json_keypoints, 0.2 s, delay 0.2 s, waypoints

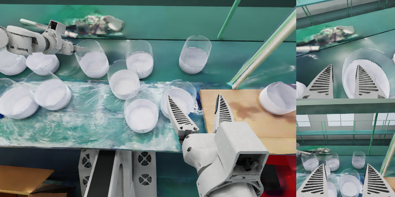R 122 -343 413, 94 -2 -35, -2 -100 -2, 119. L 599 144 152, 67 -17 -73, -34 -93 -10, 72. Base. Camera -46 -223 747, 46 -1 -89, -3 -100 -1
{"right": {"points": [9.6, -340.6, 455.8, 123.6, -273.3, 414.6, 120.2, -412.0, 412.2]}, "left": {"points": [519.3, 164.1, 239.4, 583.6, 101.4, 147.6, 615.0, 186.9, 156.9]}, "base": [0.0, 0.0, 0.000]}

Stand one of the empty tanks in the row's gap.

{"right": {"points": [8.9, -340.6, 455.9, 122.9, -273.2, 414.9, 119.5, -411.9, 412.5]}, "left": {"points": [522.7, 163.1, 231.5, 586.4, 100.2, 139.3, 617.9, 186.2, 148.3]}, "base": [0.0, -0.1, 0.000]}
